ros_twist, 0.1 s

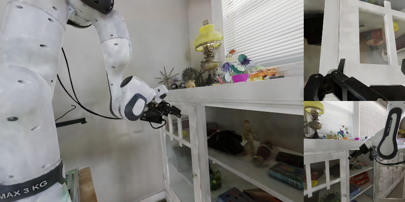R 564 99 -149, 80 13 -58, -16 99 0, 89. Camera 108 -422 -7, 52 85 -7, 85 -53 -9

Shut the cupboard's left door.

twist: {linear: {x: 0.000, y: 0.000, z: 0.000}, angular: {x: 0.00, y: 0.00, z: 0.00}}
gripper: {position: 0.089}
